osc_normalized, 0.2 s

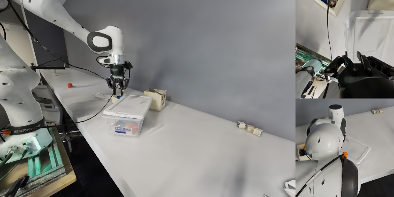R 402 -161 173, 1 -1 -100, 56 -83 1, 44. Camera 63 -749 370, 67 67 -32, 71 -70 5

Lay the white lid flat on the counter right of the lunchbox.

[0.001, -0.001, -0.055, 0.000, 0.000, 0.000, 0.01]
